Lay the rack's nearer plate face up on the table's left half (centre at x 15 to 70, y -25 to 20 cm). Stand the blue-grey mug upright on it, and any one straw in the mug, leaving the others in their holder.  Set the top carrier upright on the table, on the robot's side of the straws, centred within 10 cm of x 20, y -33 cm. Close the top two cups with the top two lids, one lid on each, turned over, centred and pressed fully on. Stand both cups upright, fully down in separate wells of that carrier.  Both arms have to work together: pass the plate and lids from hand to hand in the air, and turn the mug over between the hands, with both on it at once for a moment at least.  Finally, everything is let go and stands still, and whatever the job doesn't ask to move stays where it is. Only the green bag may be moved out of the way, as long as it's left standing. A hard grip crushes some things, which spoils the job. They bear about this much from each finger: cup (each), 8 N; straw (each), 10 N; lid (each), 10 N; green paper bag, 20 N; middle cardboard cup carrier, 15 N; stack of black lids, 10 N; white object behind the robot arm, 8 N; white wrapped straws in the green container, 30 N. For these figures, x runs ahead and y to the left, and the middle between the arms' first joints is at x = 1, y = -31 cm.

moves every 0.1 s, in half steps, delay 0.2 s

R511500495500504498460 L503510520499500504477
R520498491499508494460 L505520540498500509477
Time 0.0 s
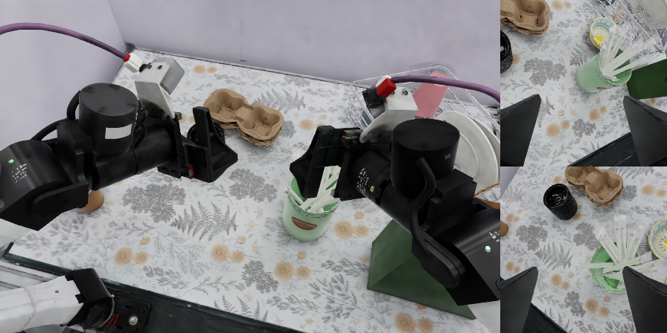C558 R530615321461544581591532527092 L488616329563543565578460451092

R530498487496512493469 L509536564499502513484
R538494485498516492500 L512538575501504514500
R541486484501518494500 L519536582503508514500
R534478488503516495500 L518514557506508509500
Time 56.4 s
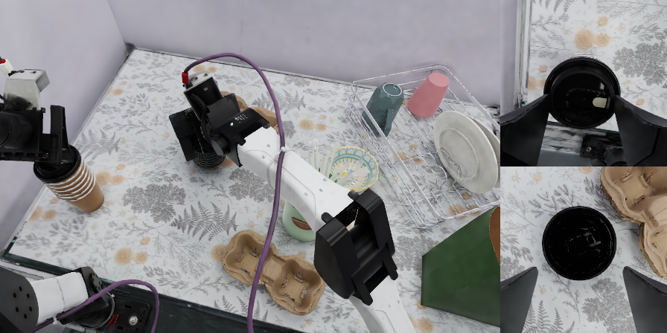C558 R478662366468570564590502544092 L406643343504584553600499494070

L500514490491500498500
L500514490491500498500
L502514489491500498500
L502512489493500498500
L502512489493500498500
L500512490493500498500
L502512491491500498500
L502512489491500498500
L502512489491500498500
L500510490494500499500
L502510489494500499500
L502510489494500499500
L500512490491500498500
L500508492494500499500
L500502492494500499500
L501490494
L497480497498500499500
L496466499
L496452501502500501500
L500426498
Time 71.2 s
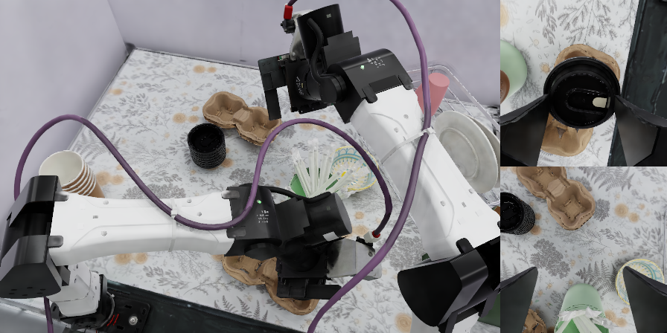C558 R523626362478570568596502529092 L529660289551586492484500401070

L491512504
L485512499
L487512491
L490508486
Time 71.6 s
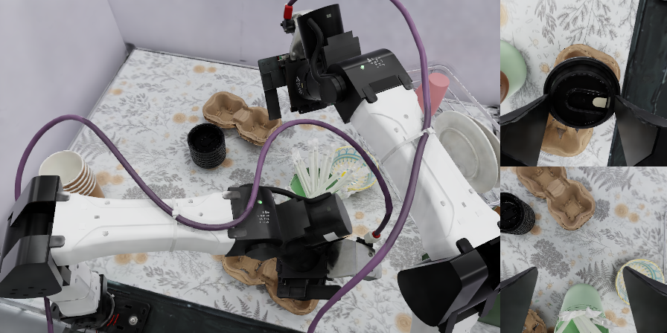C558 R523626362478570568596502529092 L529661289550586492484500401070

L500500490
L508498490
L510500498
L512500505
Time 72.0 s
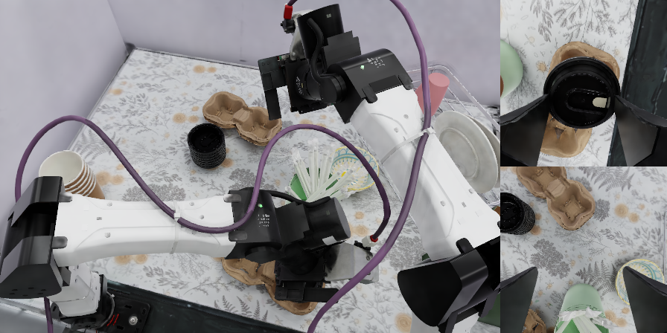C558 R523626362478570568596502529092 L528663288549587492483500401070

L507500511
L503500514
L502502508
L502504500
L502504500497498497522
L500504500497498497522
L499504502497496497517
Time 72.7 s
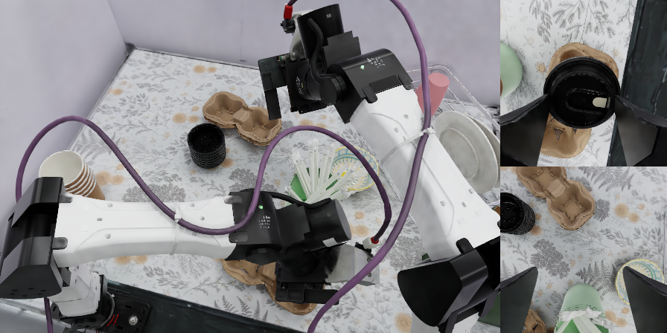C558 R523626362478570568596502529092 L529663288550586492483500401074

L499504502
L498506500
L496506501
L496504501
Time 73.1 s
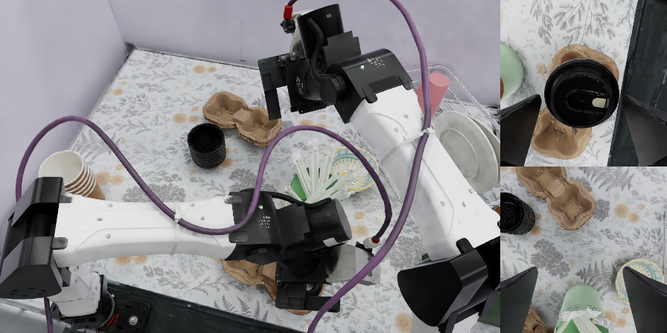C558 R523626362478570568596502529092 L529663288550586492483500401091

hold
L500494500
L500492500
L498494500
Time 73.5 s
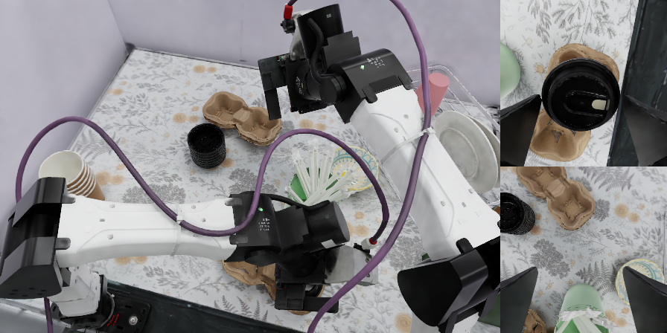C558 R523626362478570568596502529092 L529664288550586492484500401091

L498478500
L498466500
L496456501
L495448503500502498500
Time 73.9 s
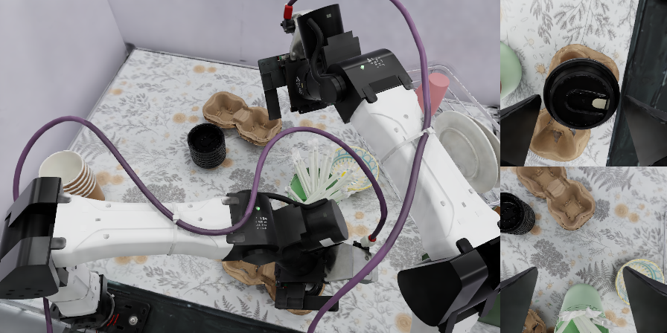C558 R523626362478570568596502529092 L528663288551585492485500401091

L495446503
L491452504500500498500
L492460502
L492466502500502498500
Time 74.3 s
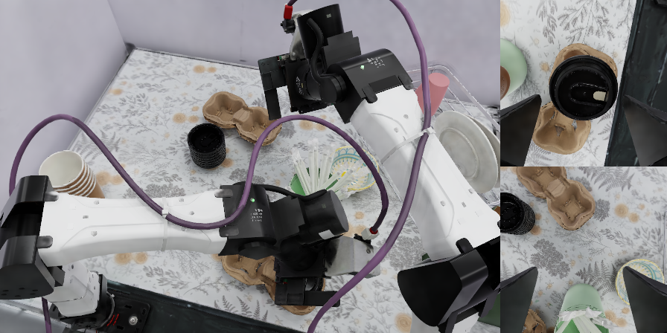C558 R523626362478570568596502529092 L528657289553584492486500401091

L492470502
L494468501
L496468501
L498472499
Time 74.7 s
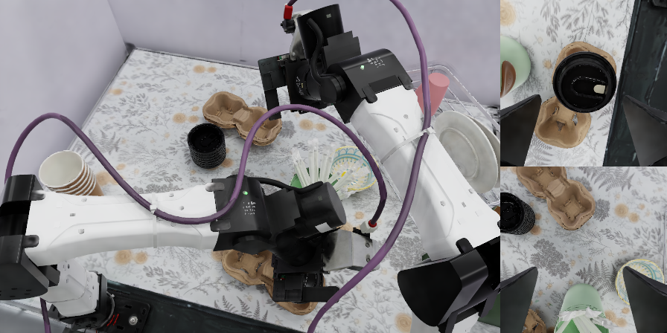C558 R523626362478570568596502529092 L527654290554584492487499401091

L498478499
L496484499
L498484500
L500484500
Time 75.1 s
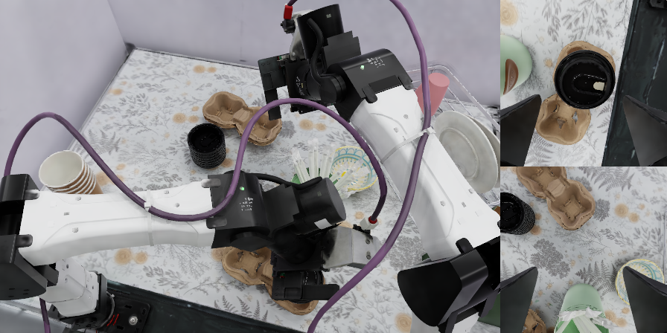C558 R523626362478570568596502529092 L527652290554584492487499401091

L500484500
L502486500
L500494498
hold
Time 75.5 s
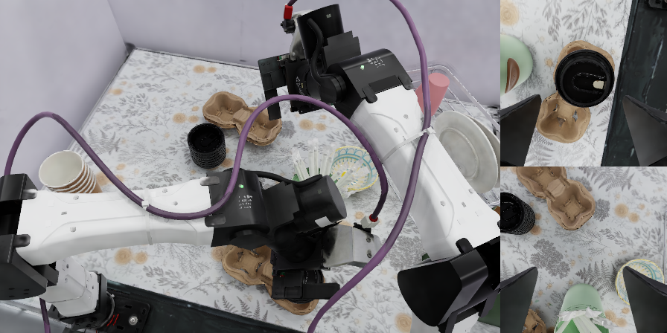C558 R523626362478570568596502529092 L527650290554583492487499401091

hold
hold
hold
hold
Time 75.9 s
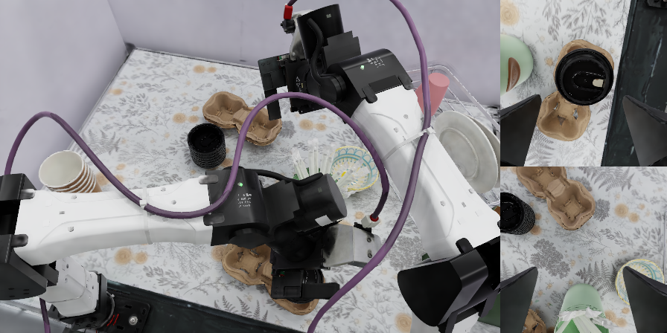C558 R523626362478570568596502529092 L527650290554584492486499401091

hold
L480502521498498492495
L458500541496496484495
L438502560497494478495
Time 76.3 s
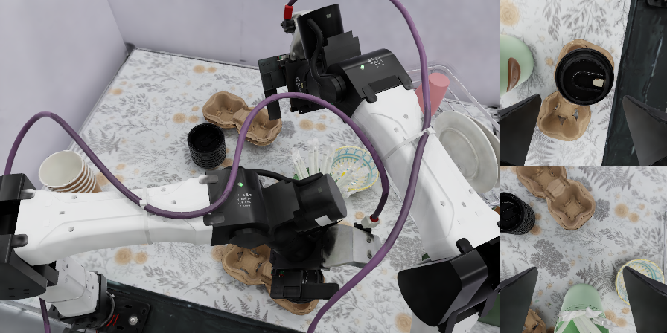C558 R523626362478570568596502529092 L527650290554584491485499401090

L456498548497496480495
R500506508 L467502543499500480495
R497512515500498500500 L469518540500504482495
R495518522 L450536551498502484495
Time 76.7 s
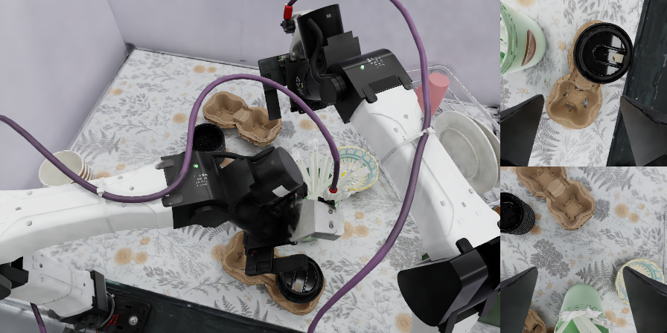C558 R523626362478570568596502529092 L517647299562578494491499400082

R497516521500496500500 L459528543499500486495
R493518524 L465516543500502482495
R490514525502494501500 L467518541500506482495
R487516530504492501500 L452530548498506482495
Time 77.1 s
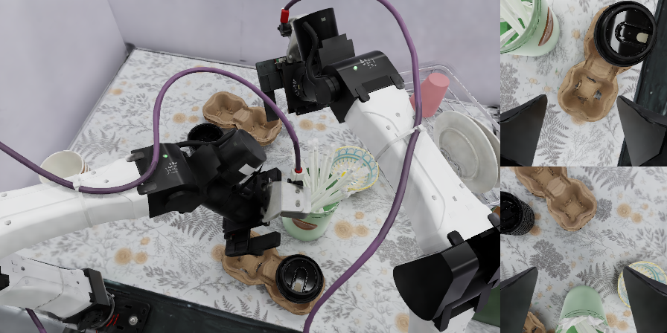C558 R522630364478572566595502530092 L509651307567574495493499400077

R488510528504492501500 L462528540499504486495
R482516529506492499500 L463524536499506486495
R476516528506492501500 L463524536500508484495
R467520533508490500500 L450530547498506482495
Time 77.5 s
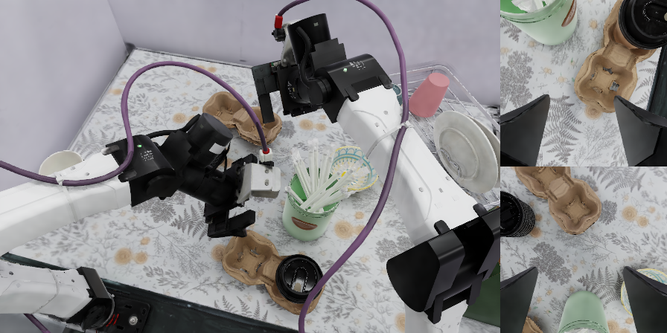C558 R520635367476572565595503532092 L501653315571570495495499400070

R471514525506492501500 L460528538499504486495
R461512518506492501500 L463524534498506484495
R448508508506490501500 L463524534500508484495
R435504503509490502500 L449530543498506482495
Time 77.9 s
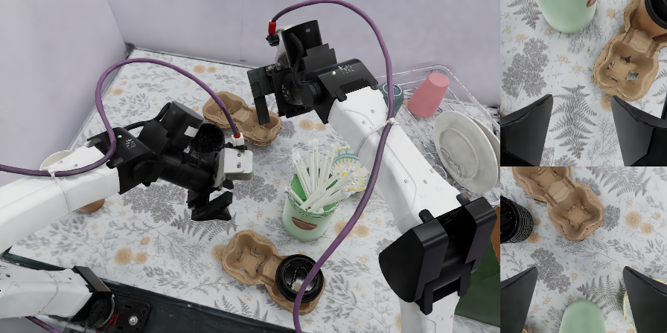C558 R518641370475572564594502534092 L494655323576565497497500400063

R448500504509492502500 L457530535497504486495
R450502504507494502500 L461534528495508487495
R452506505504496501500 L461540526493510487495
R445514503 L449544535490508484495
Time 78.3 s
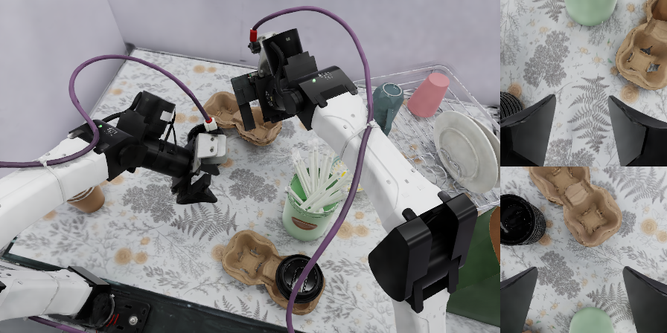C558 R509642369471571564592502539092 L486656333581559501499504400057

R454510505 L457538525489506488495
R451502501507500502500 L460532524490508486495
R451490503509502504500 L463522527492510483495
R446488507511502504500 L454518542493508479495
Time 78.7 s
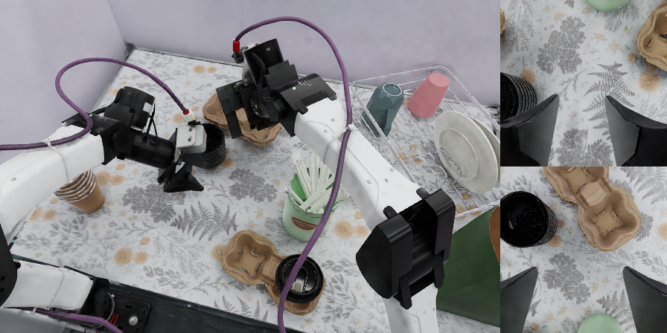C558 R502649367470573561591502542092 L478661340583555501500503400050

R457492508509502502500 L462516532492504483495
R454500505507502502500 L465514527493506481495
R456502504507504502500 L467510526493506479495
R448500506509504502500 L457512543492504477495
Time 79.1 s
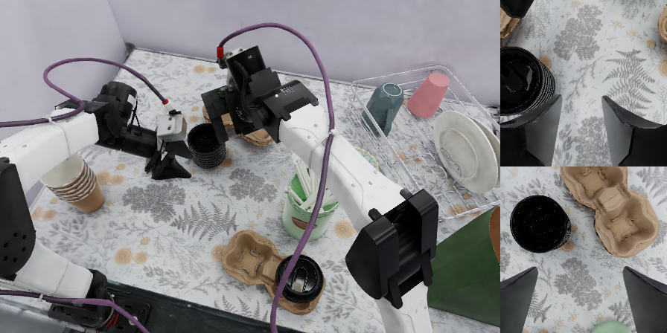C558 R495651366468572561590503544092 L470663349586551502500503400044

R457494508509504504500 L464516529489502480495
R456500506509504504500 L467516526491504478495
R462504505507504502500 L473510525490504476495
R463508507509504502500 L470508536492502475495
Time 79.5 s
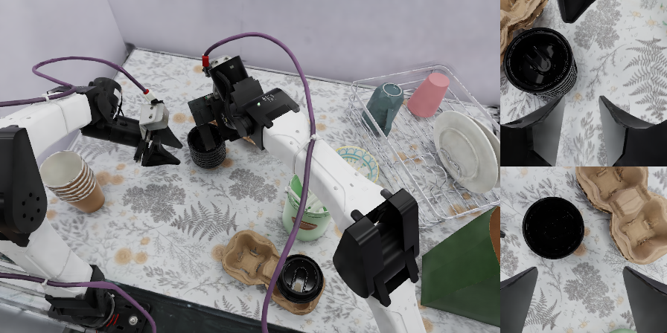C558 R488654365467572561589503545092 L462665358589545503501505400037

R467514508506504501500 L470512530488500476495
R468512505507504502500 L486514518488500476495
R475508508507504502500 L500514510488500474495
R480504511507506502500 L508516508488500474495
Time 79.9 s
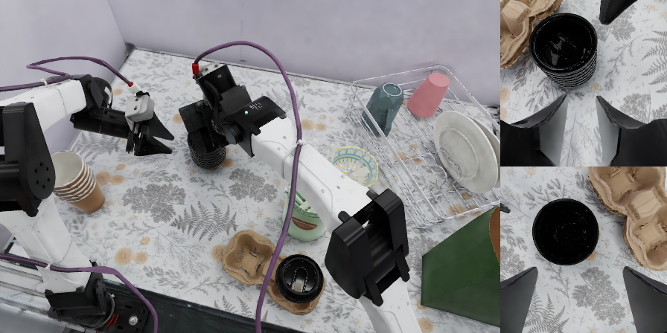C558 R483658365467572561589503545092 L457666367592538503500508400030

R484510510506506501500 L506516509486498477495
R485516508504506499500 L506512509487498479495
R487512505504504499500 L505510505487496480495
R489508505 L505508503487496480495
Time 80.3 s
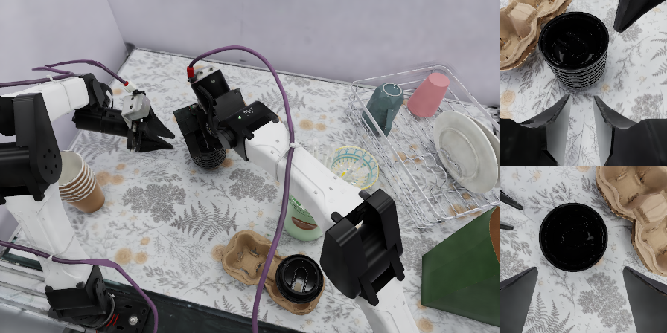C558 R481660365466571562589503545092 L457669370595532503500508400024

R489506505504504501500 L505510503485496481495
R491508504504504501500 L503512505486496483495
R493512504 L504512501484496485495
R497512503 L504510493485496487495
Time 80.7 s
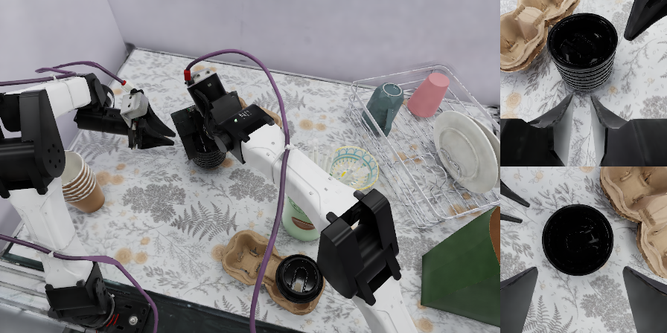C558 R479661365466570563589503545092 L457669373596527503500510400017

R497506503 L504506491485496487495
R499504504 L504506489485496489495
R499504502 L504506489483496490495
R499506502 L504508489483496490495
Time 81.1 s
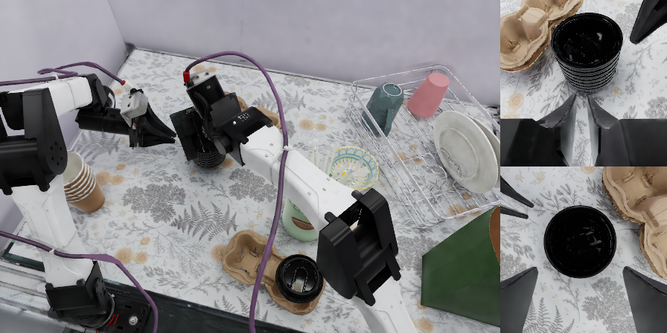C558 R479661365465570563589504545092 L457669373597526503501510401011

R500506502 L504508489484498492495
R500504502 L502508489486498495495
L502504491491500496500
L501498496
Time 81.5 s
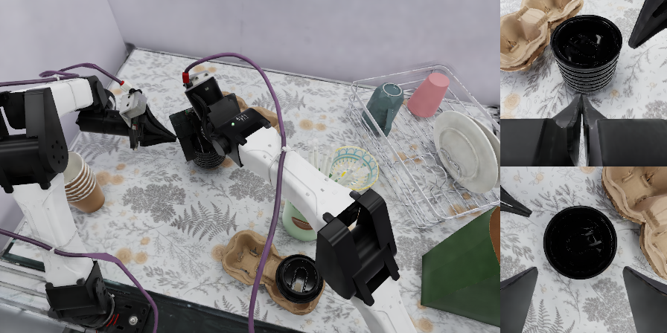C558 R478662365467570564590503544092 L457671372597522503502504400000

hold
hold
L499500502504500501508
L499500504
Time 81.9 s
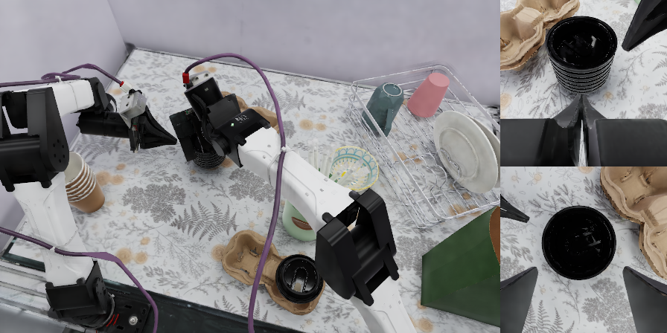C558 R479662365467570564590502543092 L458670371598521503503501400000

L499500504
hold
hold
hold
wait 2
